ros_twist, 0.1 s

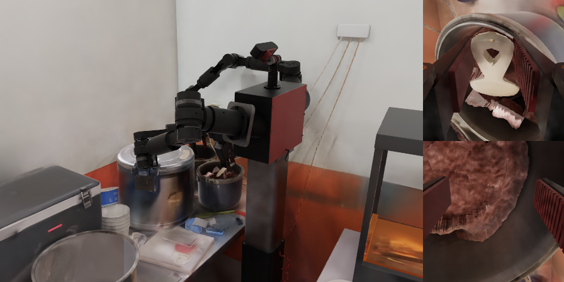R 553 -330 197, -9 -21 -97, -15 -96 22, 67. L 184 -103 264, 9 -56 -82, -4 82 -57, 32. Camera -763 1386 1045, 55 -76 -34, -81 -59 0

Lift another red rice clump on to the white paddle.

right_twist: {linear: {x: -0.002, y: -0.008, z: -0.016}, angular: {x: -0.02, y: 0.02, z: 0.10}}
right_gripper: {position: 0.068}
left_twist: {linear: {x: -0.008, y: 0.007, z: 0.011}, angular: {x: 0.00, y: 0.03, z: 0.02}}
left_gripper: {position: 0.000}
